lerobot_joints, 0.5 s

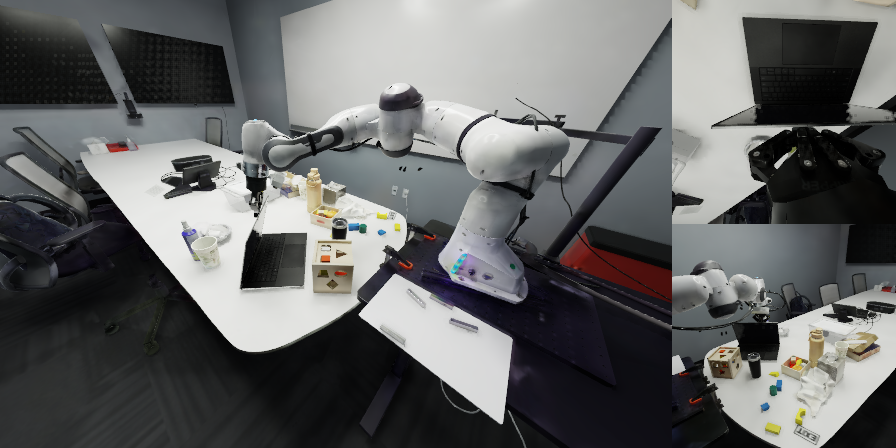R joints -22 79 68 -76 -72 116 1, 703 287 195, 8 14 -99, -73 69 4, 0. Camera 1 611 610, 55 -64 -54, -75 -66 3
{"j1.pos": -22.0, "j2.pos": 79.2, "j3.pos": 68.3, "j4.pos": -75.7, "j5.pos": -72.4, "j6.pos": 115.9, "j7.pos": 0.9, "grip.pos": 0}

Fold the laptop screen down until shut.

{"j1.pos": -27.9, "j2.pos": 76.0, "j3.pos": 65.0, "j4.pos": -87.0, "j5.pos": -74.5, "j6.pos": 115.8, "j7.pos": 5.2, "grip.pos": 0}
